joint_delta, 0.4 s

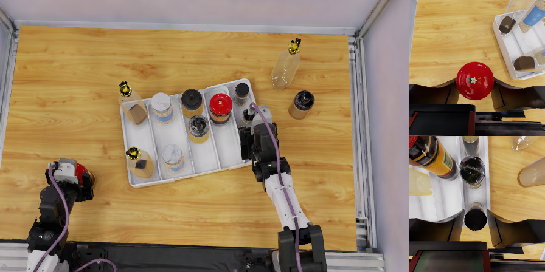R joints 12 86 48 -12 0 1, 359 -233 73, 63 13 -76, 19 -98 0, 57. L joints -5 32 15 -14 0 -1, 241 283 97, 86 -8 -51, -8 -100 2, 67. Camera 17 -92 1465, 25 1 -97, 3 -100 0

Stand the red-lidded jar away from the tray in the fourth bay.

R496457527407502498501 L496489549473486491487
